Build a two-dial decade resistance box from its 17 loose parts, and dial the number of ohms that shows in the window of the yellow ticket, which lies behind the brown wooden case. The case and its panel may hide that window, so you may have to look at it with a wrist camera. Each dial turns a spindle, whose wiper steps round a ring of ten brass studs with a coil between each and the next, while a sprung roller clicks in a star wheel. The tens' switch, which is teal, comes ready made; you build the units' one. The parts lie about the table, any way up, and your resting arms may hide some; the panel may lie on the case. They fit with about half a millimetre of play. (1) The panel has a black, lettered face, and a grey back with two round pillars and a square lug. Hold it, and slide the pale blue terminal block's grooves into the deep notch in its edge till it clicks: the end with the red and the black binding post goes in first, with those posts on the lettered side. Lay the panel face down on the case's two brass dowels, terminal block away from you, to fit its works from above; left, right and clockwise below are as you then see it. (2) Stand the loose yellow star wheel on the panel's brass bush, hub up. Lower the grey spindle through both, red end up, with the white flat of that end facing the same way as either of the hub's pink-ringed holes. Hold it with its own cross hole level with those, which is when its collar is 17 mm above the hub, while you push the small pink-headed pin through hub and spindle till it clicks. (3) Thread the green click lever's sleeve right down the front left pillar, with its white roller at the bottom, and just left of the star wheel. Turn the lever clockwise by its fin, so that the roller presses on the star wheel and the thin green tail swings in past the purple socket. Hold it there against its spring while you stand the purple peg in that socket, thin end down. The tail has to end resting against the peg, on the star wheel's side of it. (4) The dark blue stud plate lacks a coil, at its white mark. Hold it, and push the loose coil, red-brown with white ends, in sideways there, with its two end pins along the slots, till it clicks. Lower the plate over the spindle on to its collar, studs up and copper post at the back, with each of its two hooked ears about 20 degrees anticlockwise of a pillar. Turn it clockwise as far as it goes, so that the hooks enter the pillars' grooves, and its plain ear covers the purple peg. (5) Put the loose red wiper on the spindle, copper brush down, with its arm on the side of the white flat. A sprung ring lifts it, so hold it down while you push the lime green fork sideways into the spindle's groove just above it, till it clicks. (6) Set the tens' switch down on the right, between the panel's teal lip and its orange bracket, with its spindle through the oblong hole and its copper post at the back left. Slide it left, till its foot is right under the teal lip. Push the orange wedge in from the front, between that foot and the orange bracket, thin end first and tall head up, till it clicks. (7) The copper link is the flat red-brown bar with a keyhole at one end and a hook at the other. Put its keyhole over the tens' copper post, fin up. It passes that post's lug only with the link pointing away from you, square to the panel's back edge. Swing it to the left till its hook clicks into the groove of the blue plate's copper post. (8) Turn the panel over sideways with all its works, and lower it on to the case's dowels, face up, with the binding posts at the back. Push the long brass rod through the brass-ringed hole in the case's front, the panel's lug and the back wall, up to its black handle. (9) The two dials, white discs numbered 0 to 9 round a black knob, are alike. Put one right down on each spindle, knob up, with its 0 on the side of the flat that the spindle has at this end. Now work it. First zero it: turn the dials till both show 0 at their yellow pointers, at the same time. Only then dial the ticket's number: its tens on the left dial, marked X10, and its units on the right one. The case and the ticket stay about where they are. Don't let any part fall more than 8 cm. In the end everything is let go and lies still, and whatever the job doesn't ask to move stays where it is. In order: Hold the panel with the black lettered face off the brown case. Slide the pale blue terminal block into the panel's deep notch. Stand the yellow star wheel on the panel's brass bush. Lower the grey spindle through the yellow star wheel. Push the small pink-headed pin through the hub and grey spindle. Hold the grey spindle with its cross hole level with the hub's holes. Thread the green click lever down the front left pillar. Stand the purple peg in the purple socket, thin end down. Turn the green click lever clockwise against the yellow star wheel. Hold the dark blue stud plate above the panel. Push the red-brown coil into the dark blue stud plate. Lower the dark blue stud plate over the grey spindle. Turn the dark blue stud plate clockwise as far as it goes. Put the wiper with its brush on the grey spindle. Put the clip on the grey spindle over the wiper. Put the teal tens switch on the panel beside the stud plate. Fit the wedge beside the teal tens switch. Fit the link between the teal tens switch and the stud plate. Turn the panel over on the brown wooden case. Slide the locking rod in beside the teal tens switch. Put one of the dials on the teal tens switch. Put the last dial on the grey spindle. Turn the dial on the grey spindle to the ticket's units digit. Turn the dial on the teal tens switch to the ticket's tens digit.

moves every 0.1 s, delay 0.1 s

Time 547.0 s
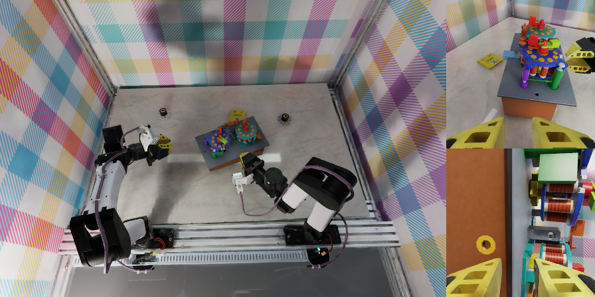C560 R517715365441515579491401512025 L454688364583531546549499413020

R501504499
R501504499
R499504502500499499500
R497504504500498499500
R495505506501496498500
R494503506501496499500
